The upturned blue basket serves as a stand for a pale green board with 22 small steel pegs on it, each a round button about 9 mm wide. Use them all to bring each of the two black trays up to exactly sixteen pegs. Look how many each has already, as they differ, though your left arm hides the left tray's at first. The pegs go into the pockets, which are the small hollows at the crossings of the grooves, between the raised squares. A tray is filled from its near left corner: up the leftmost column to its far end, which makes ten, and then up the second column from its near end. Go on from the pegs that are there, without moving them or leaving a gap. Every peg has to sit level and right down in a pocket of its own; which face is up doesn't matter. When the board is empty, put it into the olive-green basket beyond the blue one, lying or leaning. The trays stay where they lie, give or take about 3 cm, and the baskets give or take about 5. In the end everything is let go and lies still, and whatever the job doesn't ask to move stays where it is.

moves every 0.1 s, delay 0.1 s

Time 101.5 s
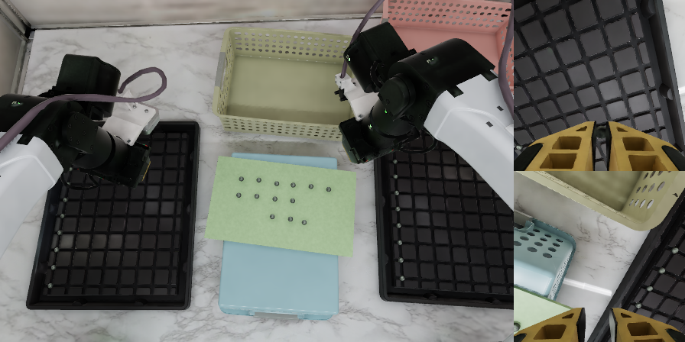C571 R542645307500600508591497540018 L443646301502599515595503468007

R486482471499494500500 L479495521504497496500
R485482471499494501500 L479495525506497496500
R482482467499493501500 L472496531507496496500
R486482471499494501500 L478492529508497496500
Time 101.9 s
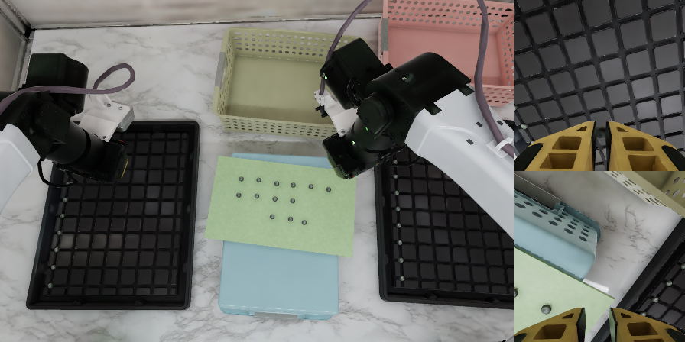C571 R536645301500600506588497548018 L433650303501599512597502475007

R487484471498495501500 L478493531509497496500
R487486471498495500500 L478495533510497496500
R484487468498494500500 L472498536510495496500
R487487471498495500500 L478496532509496497500
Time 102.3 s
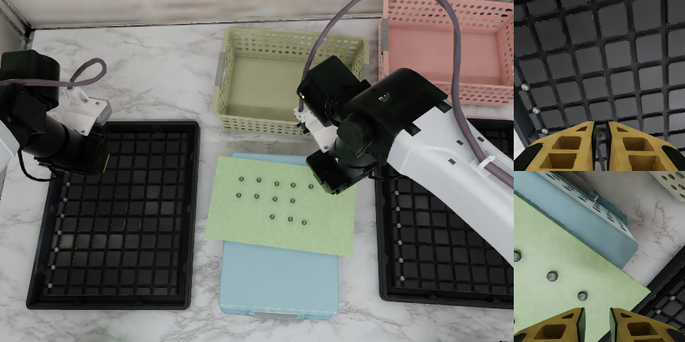C571 R529645295500600505583497556018 L423653307501599511598501482007

R488489472498496500500 L478498532510496498500
R489491472498496500500 L477500533510497498500
R487494471497496500500 L474504534510496498500
R489493473498496500500 L476501532510496498500
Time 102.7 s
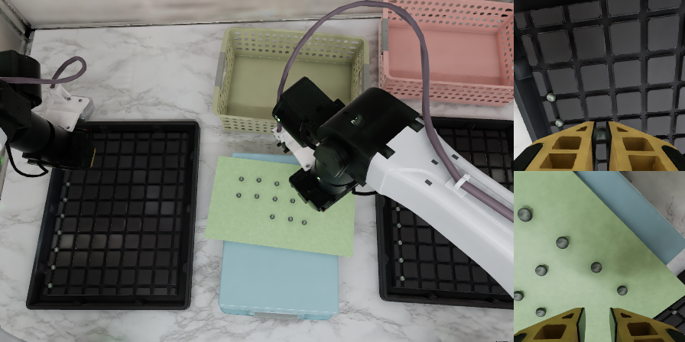C571 R524646288501600503578497562018 L415658310500599511599501488007

R491495478498497501500 L481501529510496498500
R495498482498498500500 L487498528511497499500
R496498484498498501500 L489499528511497499500
R494498487499497501500 L489499526510497499500
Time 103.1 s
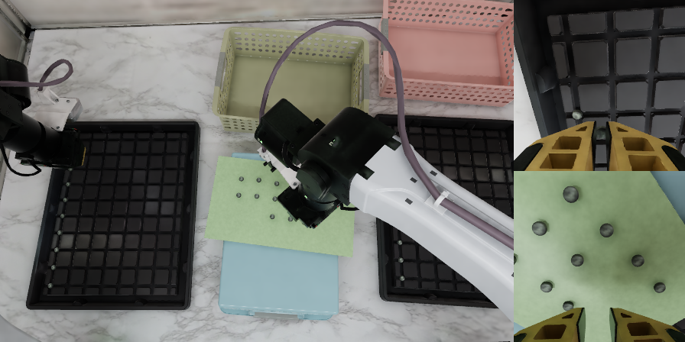C571 R521648284502600501575498566018 L410663312500599513600501493007

R494498488499497502500 L490499523509496498500
R494497490500498502500 L492499521508496498500
R496497492 L495495520508497498500
R497497493499498501500 L496495519507497498500
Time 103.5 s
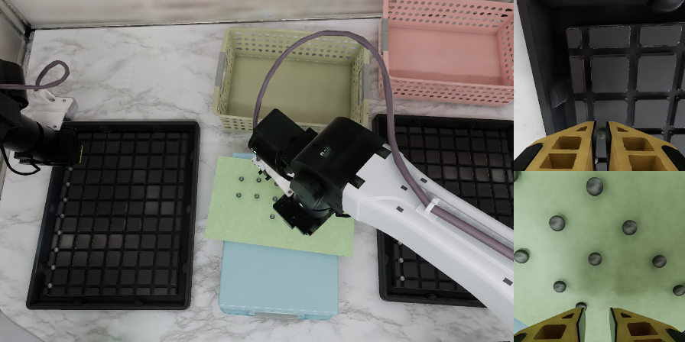C571 R520649282502600500573498568018 L407666314499599514600502495007

R498497493 L497496518507497498500
R497499493499497501500 L496498517507496498500
R497501492499497501500 L495498517508496498500
R498500492499497501500 L496497516507497498500
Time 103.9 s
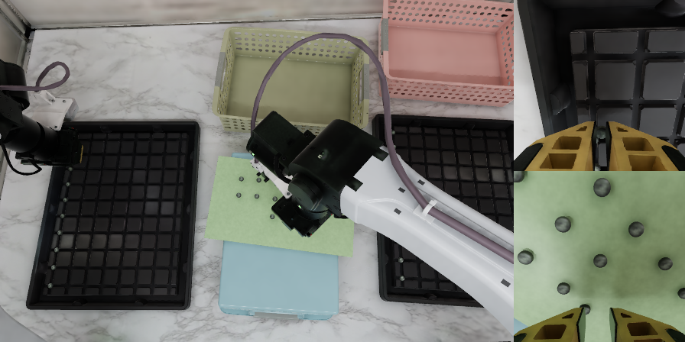C571 R519649281502600500572499569018 L406667315499599514600502497007

R499499493 L498496514507497498500
R499497494 L500496514506498498500
R499496495 L501495513506498498500
R499496495 L501494513506498498500
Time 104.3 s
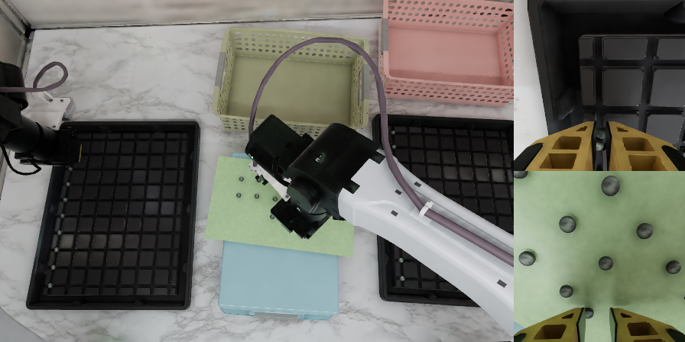C571 R519650281502600500572499570018 L406667315498599515600502498007

R499495495 L501494513506498498500
R500496496 L501495512505499498500
R501496497 L501495509504500498500
R502496498 L500496507
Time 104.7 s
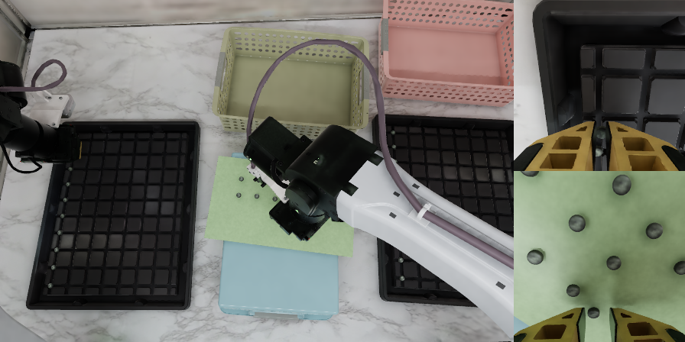C571 R518650280501600499571500570018 L406667317499598518600501499007

R502495499 L499496505
R502495499 L498496504
R502495499 L498496504
R502496499 L499497503
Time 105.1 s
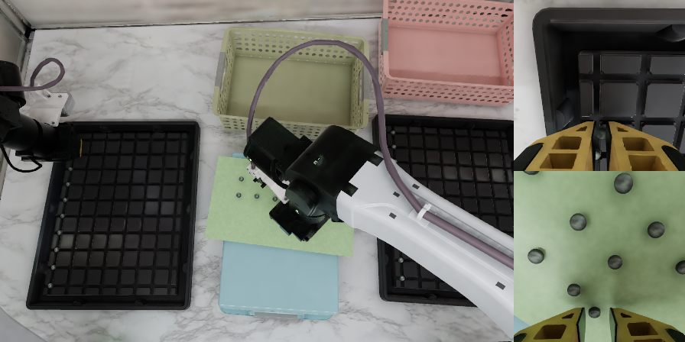C571 R518650280501600499571500570018 L406666318500598520600500500007

R502497499
R501499499
hold
hold
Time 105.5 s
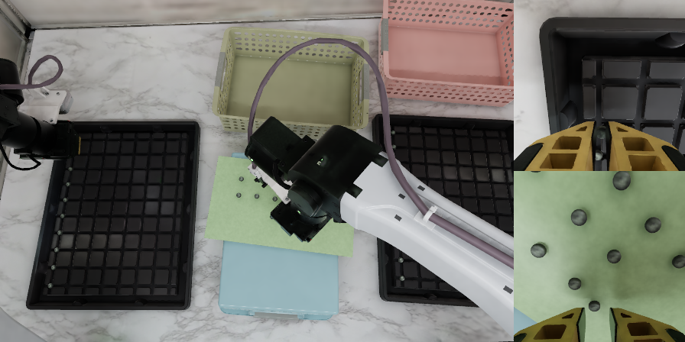C571 R519649280501600500571500570018 L406666318500598520600500500007

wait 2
R500502500 L500502499
R500504499 L499503499
R500505498 L499504499
R500506498 L499504499
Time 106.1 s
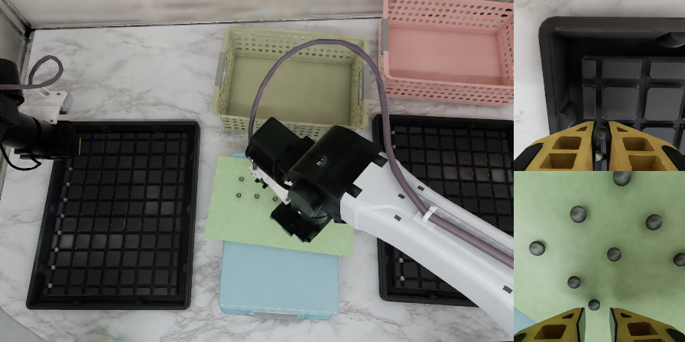C571 R519650279502600499571500570018 L406666318500598520600500500007

R498505499 L498504499
R496504501 L498505499
R495503503502500502500 L498505499
R494502504503501503500 L498506498
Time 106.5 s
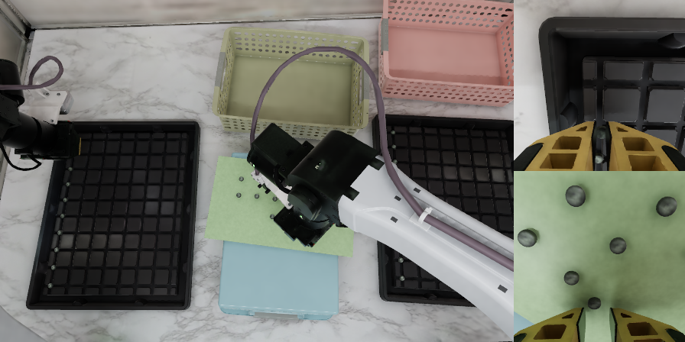C571 R520651278503600497571500571018 L405667319500598520600500500007

R494502504503501503500 L499505498
R494501504503501503500 L499505497
R494500505503501503500 L500505497
R494500504502501503500 L500504497
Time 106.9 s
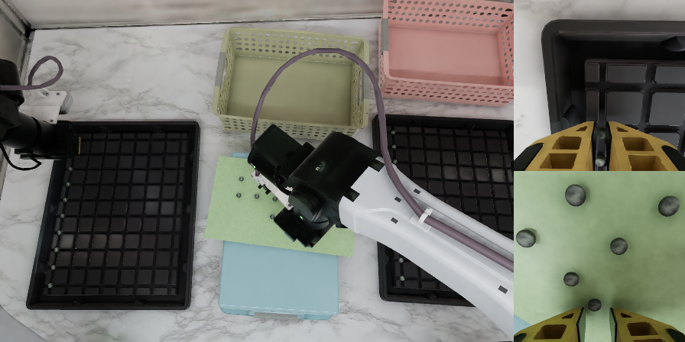C571 R520652278503600497571500571018 L405667319500598521600500500007

R494501504502501502500 L500505496
R495500504 L501505496
R496500503 L501504496
R498500502 L501502498
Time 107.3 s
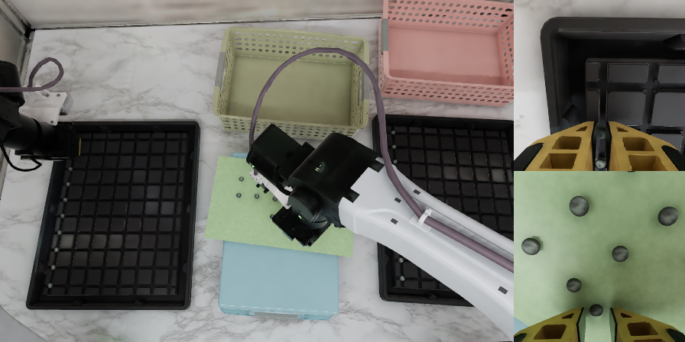C571 R519652278501600499571500571018 L405668318500598520600500500007

hold
hold
hold
R500500500500500500495 L500500499500500500514
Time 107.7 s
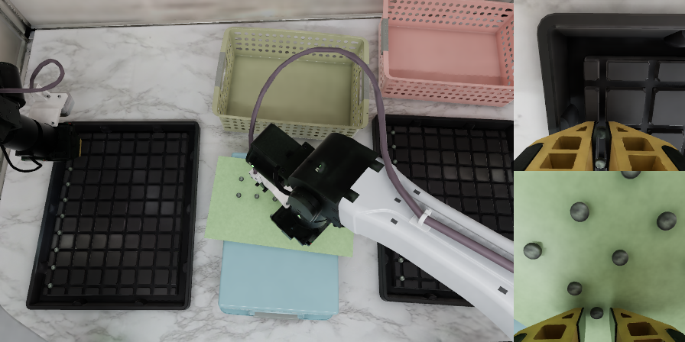C571 R519652279501600499571500570018 L405668318500598520600500499007

R500500500500500500495 L500500500500500500511
R500500500500500500493 L500499500500500500506
R500500500500500500494
R500500500500500500495
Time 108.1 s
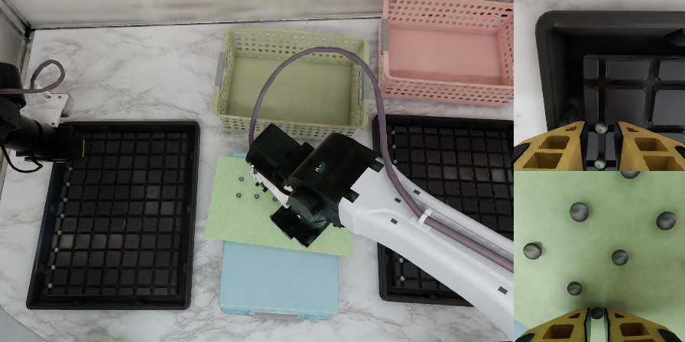C571 R519652279501600499571500570008 L405668318500598520600500499018

R500500500500500500495
R500500500500500500495
R500500500500500500495
R500500500500500500506
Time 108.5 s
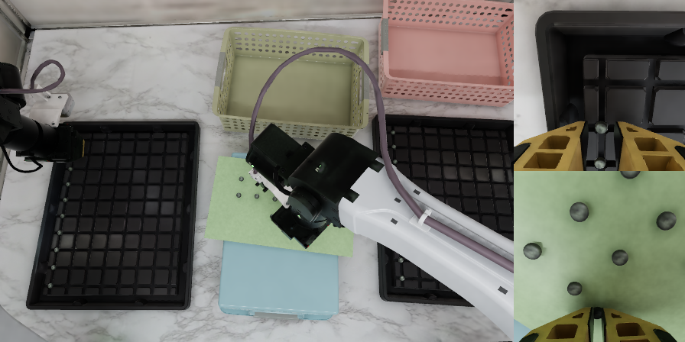C571 R519652279501600499571500570007 L405668318500598520600500499018

hold
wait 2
R500496500 L503486499500502500500
R500491500 L507474498500504500500
R506479498500503500500 L523457493500508500500
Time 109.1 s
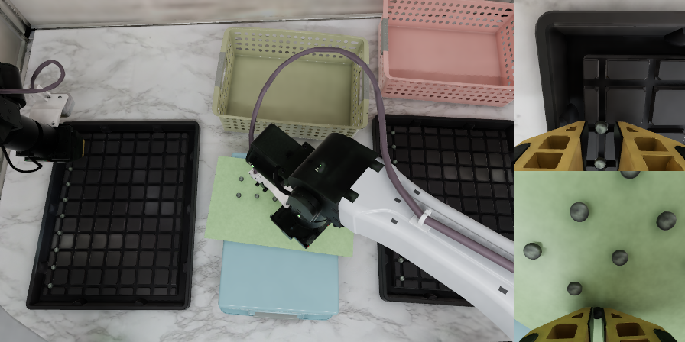C571 R519652279501600499571500570007 L405668318500598520600500499018

R512467495500507500500 L538443488501511500500
R523466490500510500500 L549442484501513500500
R532471486499512499500 L551446483502512501500
R539479483498513498500 L546456482502510500500
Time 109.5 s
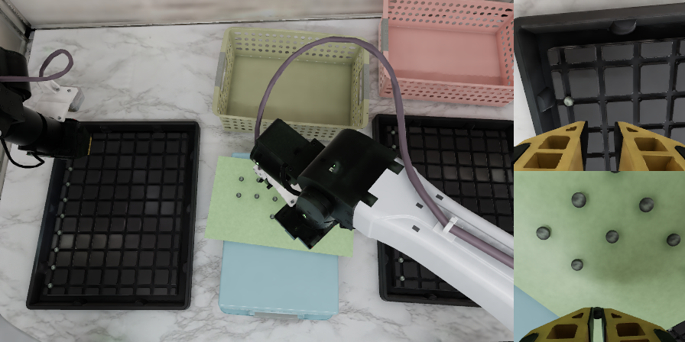C571 R521643277497600502575500566007 L417656316502598520599500487018

R536492484496511496500 L532469483500506500500
R537500483496512496500 L532475481499505500500
R536503483496512496500 L535478478498505500500
R540502482497513497500 L542476477499506500500
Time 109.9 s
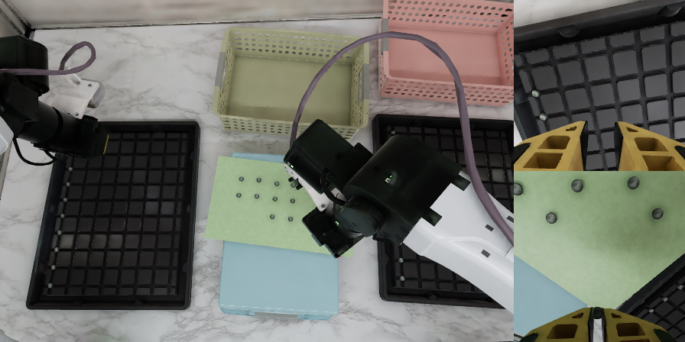C571 R531641273499600501582500557007 L427650314504598520598500478018

R532499488498511498500 L534478478500504500500
R532500488498511499500 L533480477499503500500
R533503486498511498500 L533483476499502501500
R538506483497512498500 L540483474498504501500
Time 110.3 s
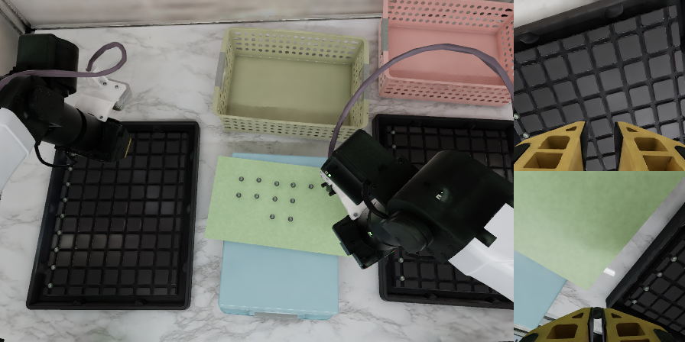C571 R541640269499600501588500548007 L439646311507598521595500470018

R530504487498510498500 L532484476499503501500
R529505488499510499500 L530484477499502501500
R530509487498511499500 L529486477500502502500
R535512484498513498500 L536486475499503502500
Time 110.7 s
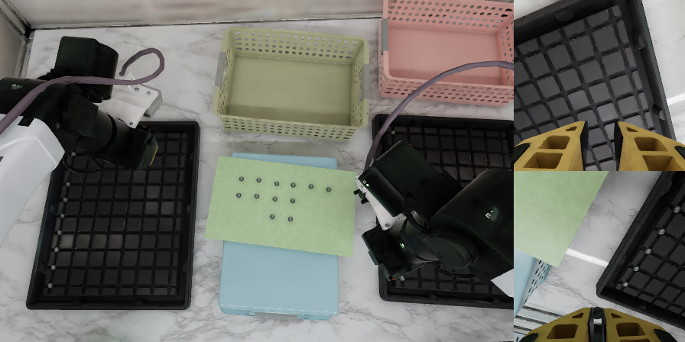C571 R550641265500600500592500538007 L452644307509598519593499463018

R527508489499510499500 L530487477500502502500
R524512490499510500500 L528488478500502502500
R524517490499510499500 L527488479501501502500
R528522487499512499500 L533489478501503503500
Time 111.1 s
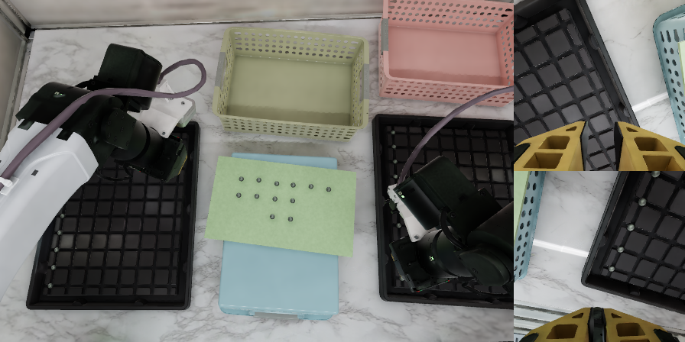C571 R559644261500600500596500528007 L464643303511598518590497456018

R521517491499510500500 L527489481501502503500
R518520495500510500500 L526491482501501503500
R515526497500510500500 L526493485502501503500
R516532495500511500500 L531494485502502503500
